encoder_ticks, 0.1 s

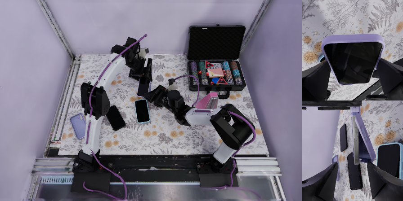R joints 42 96 41 41 0 60, 328 35 146, 72 65 -24, 19 -51 -84, 50. L joints -22 130 129 -66 23 -11, 431 52 160, 19 -50 -84, -32 -84 43, 75. Camera -171 6 965, 50 1 -87, 1 -100 -1
2524,3144,2518,2516,2053,2728,50,1796,3532,3518,1299,2311,1919,75

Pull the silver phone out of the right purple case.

2513,3154,2544,2515,2032,2724,50,1798,3531,3516,1301,2312,1918,34
